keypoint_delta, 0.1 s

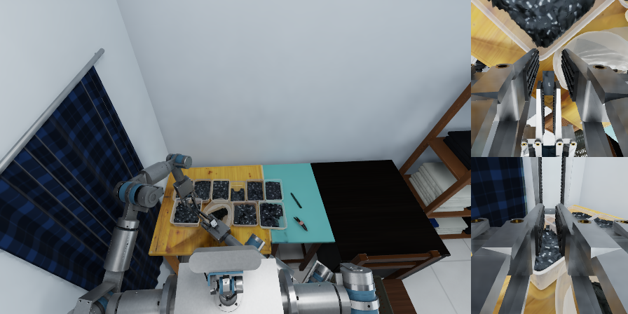R -217 1167 618, -70 19 68, 70 0 72, 12. L -248 1168 651, 15 98 -14, 70 -1 71, 25. Camera 1336, -1 75 66, 100 1 0

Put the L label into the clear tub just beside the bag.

R541493489510514505493514489 L496502506498502506490502502
